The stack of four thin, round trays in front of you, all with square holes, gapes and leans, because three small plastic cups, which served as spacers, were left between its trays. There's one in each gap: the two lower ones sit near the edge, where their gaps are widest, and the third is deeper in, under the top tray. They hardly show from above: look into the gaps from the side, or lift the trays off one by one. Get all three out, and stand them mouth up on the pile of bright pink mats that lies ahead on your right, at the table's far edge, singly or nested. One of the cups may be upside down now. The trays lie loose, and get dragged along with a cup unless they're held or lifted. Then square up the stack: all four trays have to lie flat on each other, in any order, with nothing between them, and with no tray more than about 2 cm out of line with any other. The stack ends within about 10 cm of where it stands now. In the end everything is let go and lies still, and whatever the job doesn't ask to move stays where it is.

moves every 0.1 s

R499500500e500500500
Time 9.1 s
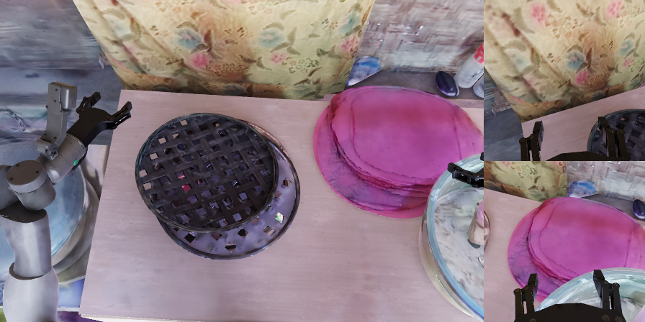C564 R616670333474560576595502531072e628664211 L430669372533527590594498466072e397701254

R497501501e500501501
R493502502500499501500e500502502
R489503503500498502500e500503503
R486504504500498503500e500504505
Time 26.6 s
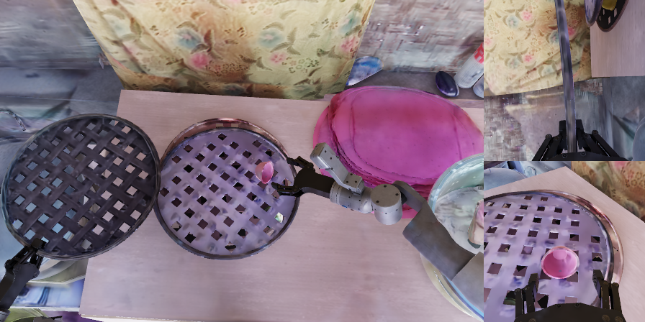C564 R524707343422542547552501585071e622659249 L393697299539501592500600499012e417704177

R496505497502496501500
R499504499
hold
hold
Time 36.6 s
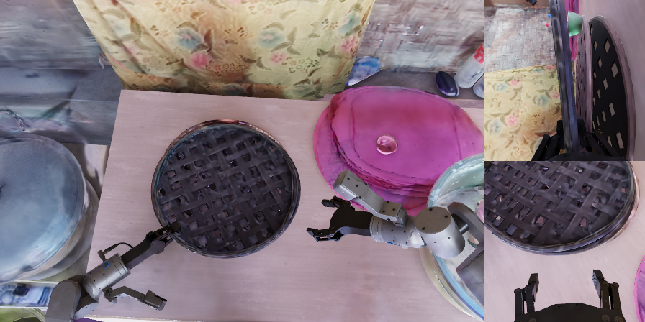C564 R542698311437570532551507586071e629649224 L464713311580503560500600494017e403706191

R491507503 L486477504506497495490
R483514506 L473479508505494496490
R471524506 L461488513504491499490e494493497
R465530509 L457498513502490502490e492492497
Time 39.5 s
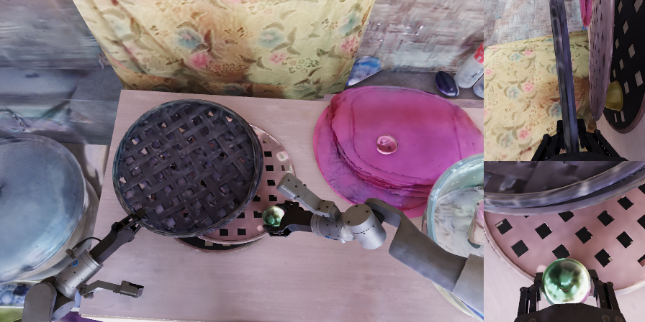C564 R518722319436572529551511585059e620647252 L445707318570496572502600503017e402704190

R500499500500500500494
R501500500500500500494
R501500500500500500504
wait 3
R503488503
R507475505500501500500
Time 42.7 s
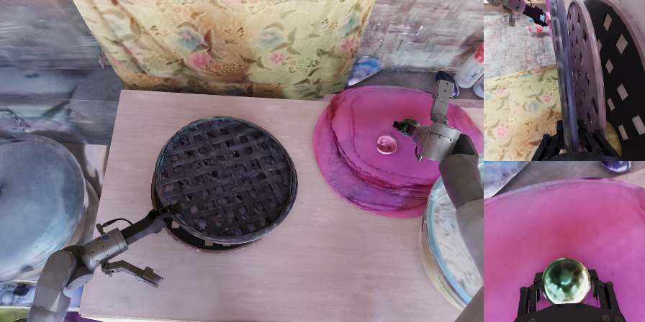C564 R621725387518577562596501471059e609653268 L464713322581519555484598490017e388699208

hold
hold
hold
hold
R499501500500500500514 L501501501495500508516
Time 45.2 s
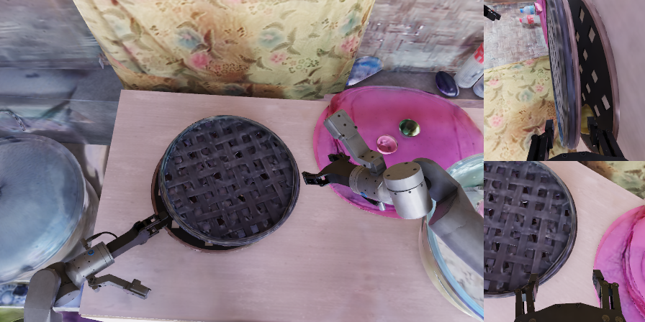C564 R542689339463577552582501558071e622640246 L454717317577522560481597488045e397703197

R494496498
hold
hold
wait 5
L506504505503501499500
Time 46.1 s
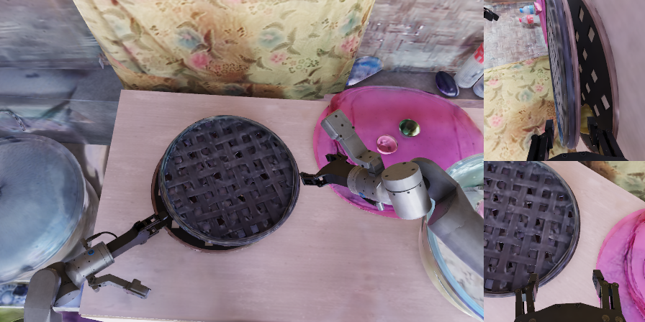C564 R542688338462577552581501559071e622640246 L454718317577522560481597489045e397704197

L512508510505501498500
L517505514505500496500
L519501515505500496500
L518499514504500496500e504510514
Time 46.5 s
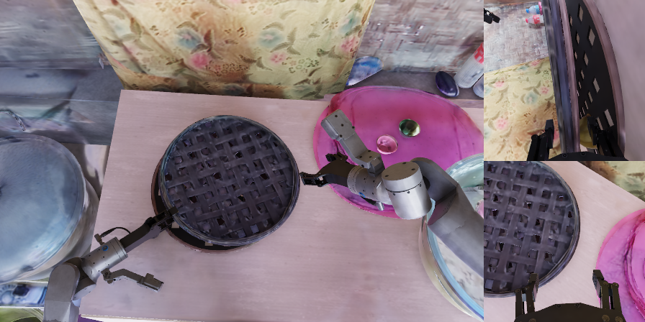C564 R542688339462577552581501559071e622640246 L461720322578515561485599495045e401709201

L516499513503501496500e502508514
L509500507501501498460
L503499503501500499460
L500499501501500500468
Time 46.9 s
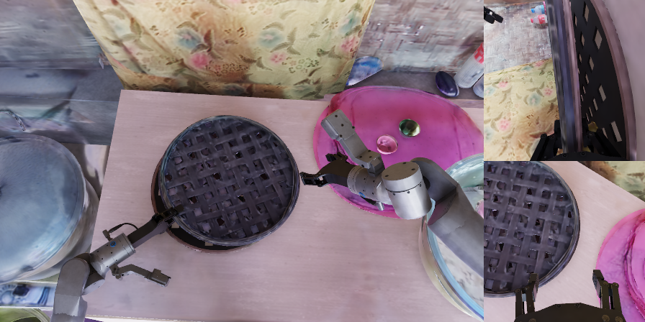C564 R542688339462577552581501559071e622640246 L464721324578512561487599497023e402711204

L500498501500500500478
L500498501500500500478
L500498501500500500478
hold
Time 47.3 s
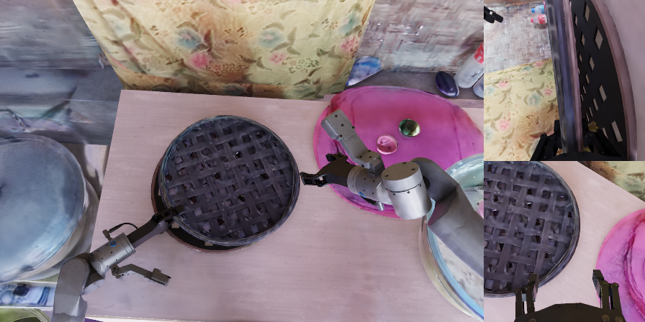C564 R542688339462577552581501559071e622640246 L464721325578512561487599497023e402711204

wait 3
L500491500502500498490
L500483500504500496490
L495475499505500494490
L491470497506499492490
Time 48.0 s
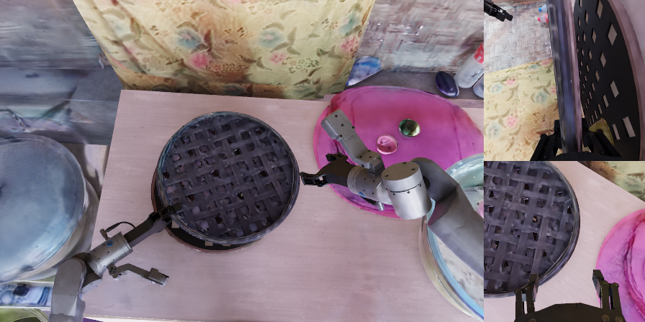C564 R542688339462577552581501559071e622640246 L463717325579508561490599500023e402711204

L477475494505496494490
L466483491503494496490
Re499493498 L458489490501493497490e491481478
Re499492498 L457489488501493497490e490479478
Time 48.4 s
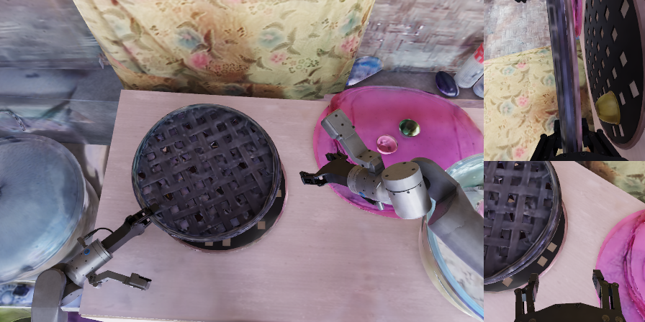C564 R542688339462577552581500559071e622639246 L449710322574501568495600503024e401707196

L455491488500493498490
L454493488500493498490
R487504498500498500500 L454491489501492497490
R475506497500497500500 L454491489501492497490
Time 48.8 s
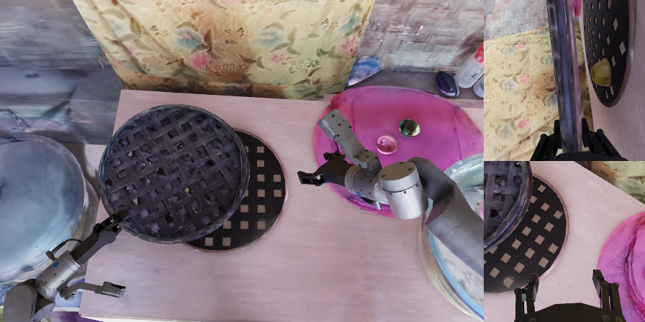C564 R539688339462576552580500560071e620638248 L431708318567501574497600502024e400701189

R457510495499494500500 L453490489501492497490e493480485
R447513495499492500500 L453490489501492498490e491477486
R440515495500490499500 L454492488501492498490
R437515495500490499500 L454492488501493498490
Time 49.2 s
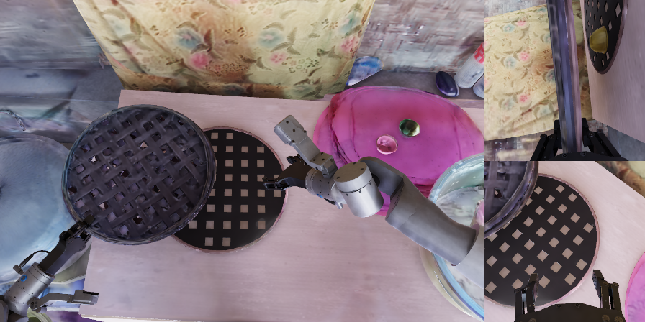C564 R517693338456576547573500568071e612635261 L413706314559500581498600502024e398694184

R435515494499490500500 L453489488501492497490e495484491
R436515495499490500500 L453489489501492498490e492480492
R437515495500491499500 L455491489501493498490
R436515495500491499500 L456492489501493498490
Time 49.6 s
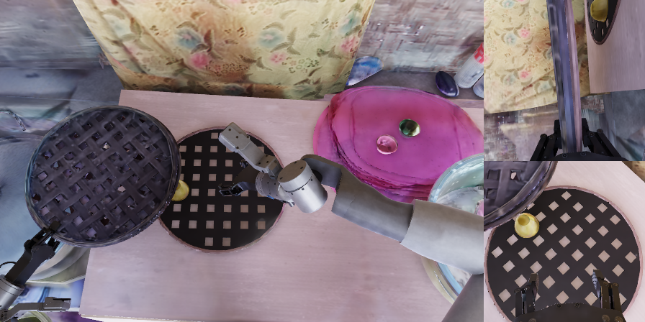C564 R490698336450577540563500578071e595635276 L395704310550499586500600501024e396689182

R436516496500490499500 L462490491502493498490
R437517497500490500500 L468490492502494499490e491483497
R445524501500493500500 L474491493502496498490e489480498
R453531504501495499500 L476493494501497499490
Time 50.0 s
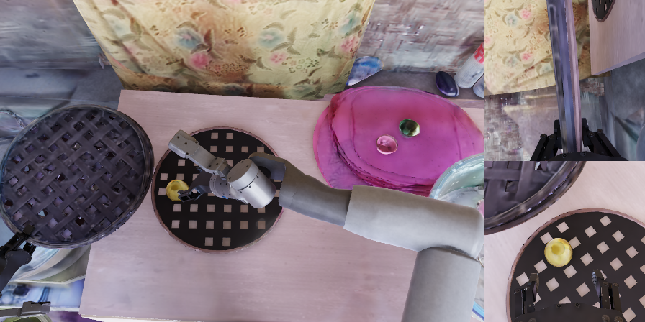C564 R466706336445576534553501585071e577639286 L383703307544498590501600502024e394684181

R472532505501497498500 L486495496
R487529505e483518506 L493493499
R498517506e494512503 L499494500e495490499
R500507502 L499494500e495490499
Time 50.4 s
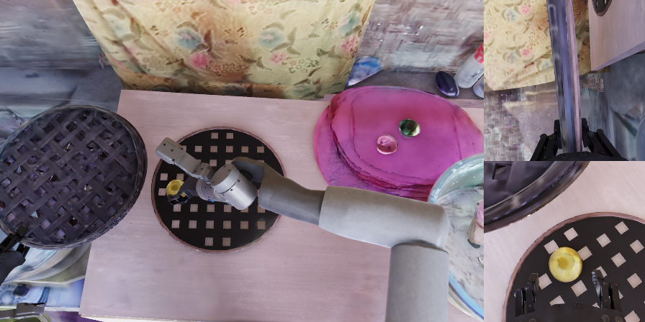C564 R460715337445577532552501586071e570645289 L380702307543498590500600502024e393682181

R502500503 L500496500
R502500503 L500496500
R502501503 L499495501
R502501502 L500497500
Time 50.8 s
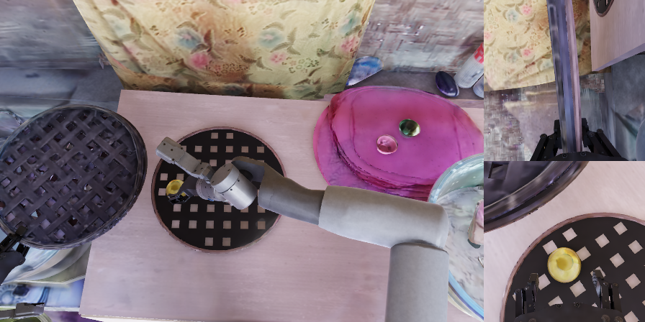C564 R460715338445577533552500586071e570645289 L380702307543497590501600503024e392682181

L500498500
hold
hold
hold
R496509502
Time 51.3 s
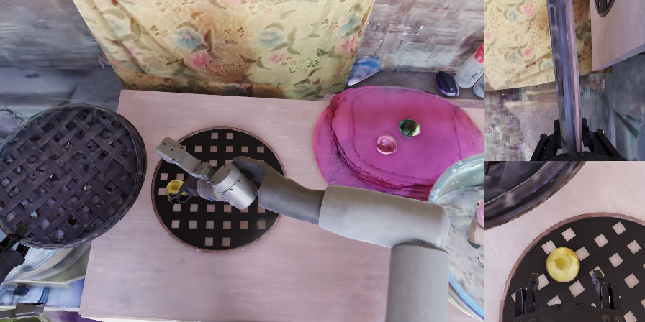C564 R460715338446577533552500586071e569645289 L380701307543497590501600503024e392681181

R491519503
R488528503
R487531504
R490527504
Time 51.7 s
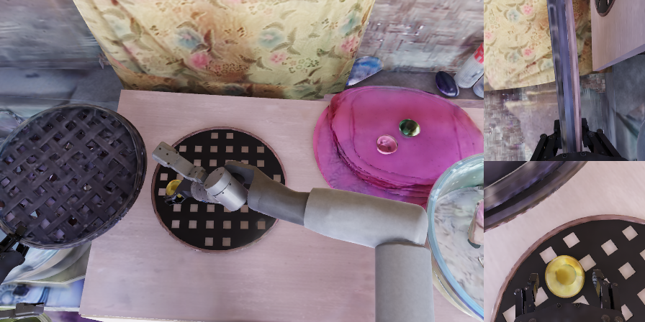C564 R455725340445577533552499586071e564650290 L380701307543497590501600503024e392681181

R493522503
R496512502499500500495e496514500
R499506500499500500495e500510500
R499501499499501501492
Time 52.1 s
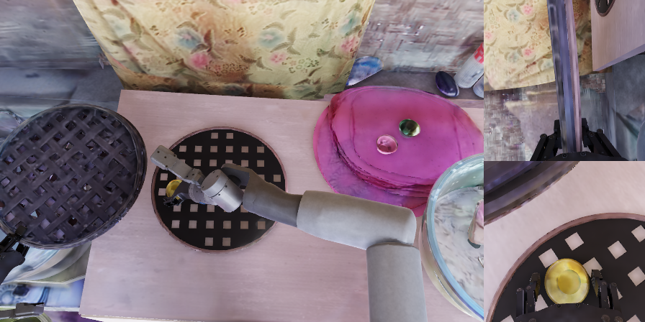C564 R454729341446577533551500586066e561654290 L380701307543497590501600503024e392681181

R501500501500501501492
R500499500500500501492
R500500500499500500492
R500500500500500500492
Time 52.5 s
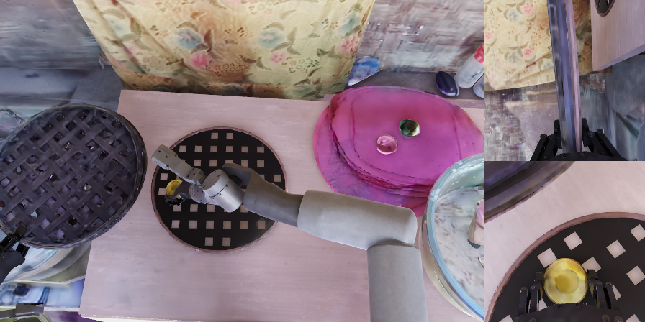C564 R454729341445577533552500586056e562654290 L380701307543497590501600503024e392681181

R499499500500500500492
R499500499500500500492
R500500500500500500495
R500500500500500500495
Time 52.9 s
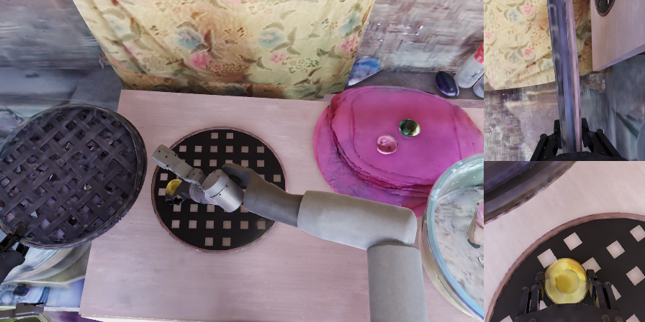C564 R454729341445577533552500586055e562654290 L380701307543497590501600503024e392681181

R500500500500500500506
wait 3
R502490499
R504481498
R519476497500502500500
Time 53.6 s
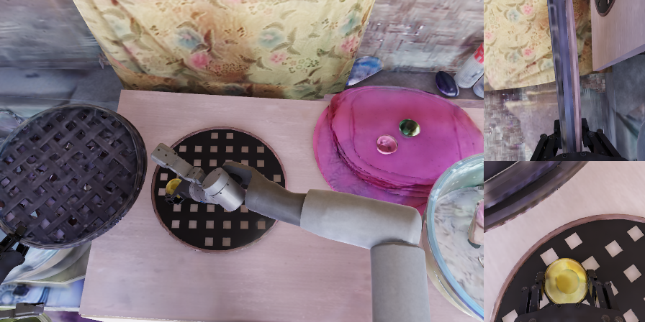C564 R454726340445577532551500586055e563653290 L380701307543497590501600503024e392681181

R532477495500503500500 Le495488500
R549486491501505500500 L509502502500502500490e493487501
R558494487501506500500e558500485 L519507504498504500490
R564499484500506500500e561503479 L528510506498506500490
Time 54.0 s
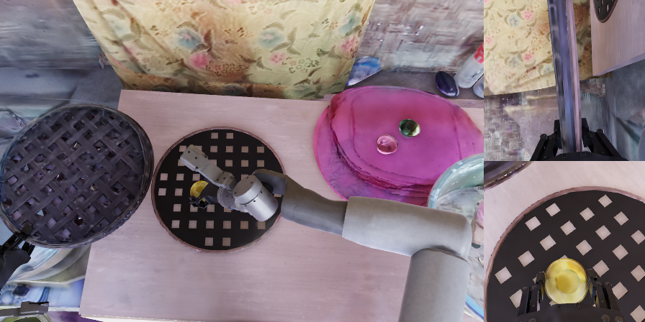C564 R475720335448577537558500582055e583650284 L385702308546497589501600503024e390678182

R564500483499506501500 L531509508499507500490
R564499484500506501500 L538510510499509500490
R566500485501507500500 L542509511500509500490
R566499485501507499500 L545510511500510501490e489496514
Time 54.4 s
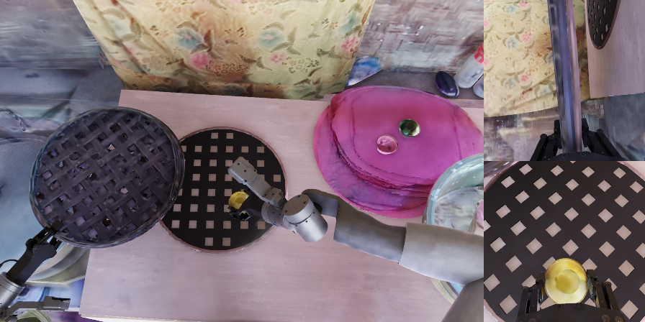C564 R501720328451577542565501576055e606650270 L400706311556498583501600501024e388679185

R566500484500506499500 L545510511499510501490e487496516
R566500484500506500500 L546511511499511500490
R566500484500507500500 L545513510499511500490
R562502485500507500500 L545510511499510500490
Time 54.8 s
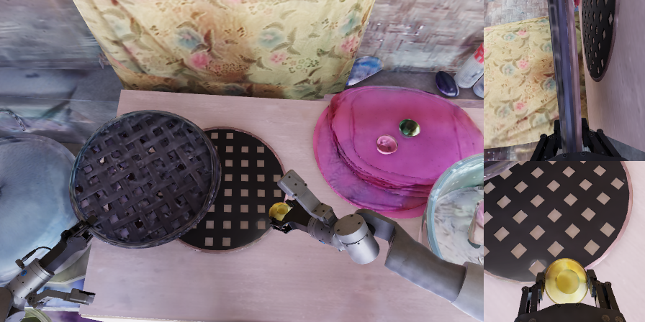C564 R526720321454576546571500570055e622650248 L418710315567500574500600500024e383679193

R559503486500506500500 L545510511499510500490
R549510488500505500500 L545511511499510501490
R540515491500505500500 L545511510499510501490
R525521493 L545511510499510501490
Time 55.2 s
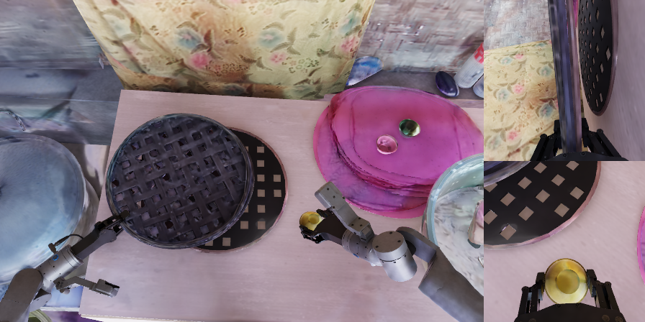C564 R544723317457576549575500566055e628652230 L435715319577502564499600498024e379679204

R515523495 L544510510499510500490
R509523497 L537509509499509501490
R508521497 L530510507499507502490
R505513498 L521510505499504502490
